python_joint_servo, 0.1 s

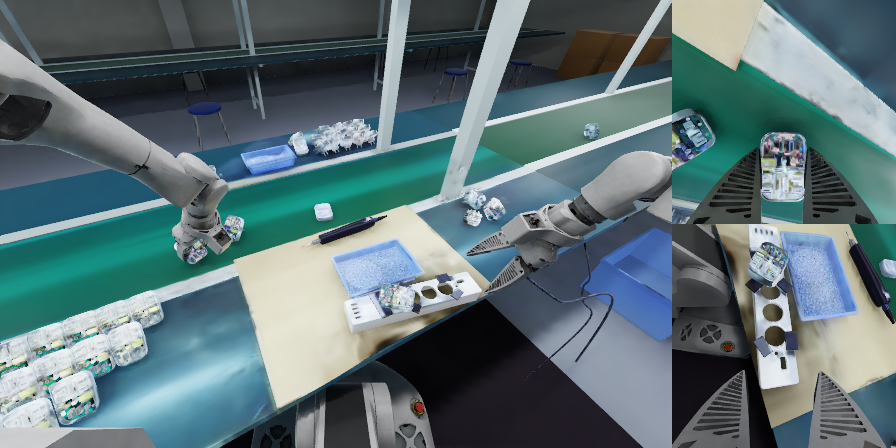R joints -71 -78 -7 -102 6 1 70, 314 -337 102, 18 37 -91, 96 12 24, 91. L joints -35 34 154 -88 -7 28 -43, 446 441 39, 25 45 -86, -87 49 0, 59. Base. Camera -108 23 631, 75 -1 -66, -1 -100 0
right.servo_j([-1.231, -1.360, -0.124, -1.777, 0.102, 0.015, 1.226])
right.gripper.move(0.091)
left.servo_j([-0.608, 0.593, 2.684, -1.544, -0.124, 0.489, -0.745])
left.gripper.move(0.059)
base.move(0.000, 0.000, 0.000)

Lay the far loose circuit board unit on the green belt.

right.gripper.move(0.092)
left.servo_j([-0.599, 0.591, 2.683, -1.540, -0.124, 0.489, -0.742])
left.gripper.move(0.018)
